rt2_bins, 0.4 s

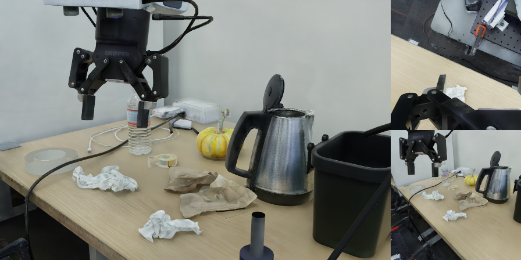R 242 -141 225, -24 -7 -97, -38 93 2, 87. Camera -87 -608 384, 70 65 -29, 68 -73 0

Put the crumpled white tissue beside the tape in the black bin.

0 145 128 108 137 117 183 14
